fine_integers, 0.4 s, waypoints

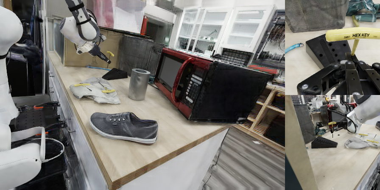R 554 242 123, 85 11 -52, 6 -99 -11, 3. Camera 127 -662 311, 61 70 -37, 78 -59 19
55393,24182,12275,-26339,-47,-14649,347

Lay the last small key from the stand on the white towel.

49196,16038,13642,-27423,5626,-9094,0
